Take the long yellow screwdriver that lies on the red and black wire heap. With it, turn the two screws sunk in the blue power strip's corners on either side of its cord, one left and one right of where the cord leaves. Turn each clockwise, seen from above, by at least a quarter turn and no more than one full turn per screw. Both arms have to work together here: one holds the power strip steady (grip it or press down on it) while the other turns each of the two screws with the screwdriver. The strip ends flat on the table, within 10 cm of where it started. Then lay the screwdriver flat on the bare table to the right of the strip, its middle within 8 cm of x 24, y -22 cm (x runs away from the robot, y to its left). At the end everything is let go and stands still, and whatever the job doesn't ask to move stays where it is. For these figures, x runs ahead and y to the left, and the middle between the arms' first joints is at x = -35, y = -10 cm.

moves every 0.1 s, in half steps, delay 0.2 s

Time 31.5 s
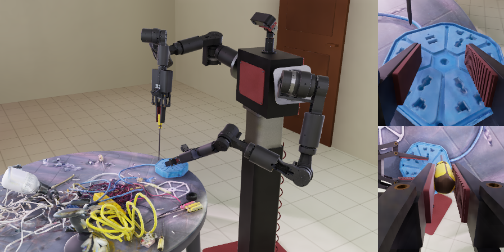C520 R469650678494599487422504563017e469597761 L480697672444551565576500566048e607674593

R505502515502450507490e492508510 L503504499
R505502515504450508490e495508509 L503504499
R505500515504448508490e495506509 L501504498
R506500513502450507490e492506510 L501504498
R505502515502452507490e492508510 L503504499
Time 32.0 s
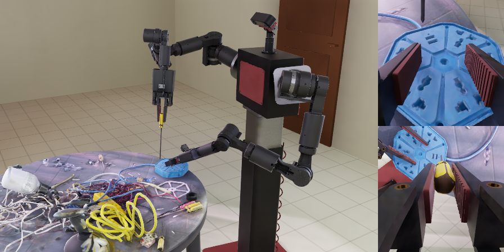C520 R470651682494599487402496518017e467600763 L480697672444551565576500566048e607674593

R503502514504454506490e495508509 L503504499
R503502514502458505490e495506507 L501504498
R504502512502462505490e495506509
R504502512502466505490e495504507
R503502510500470504490e495504507 L502504501
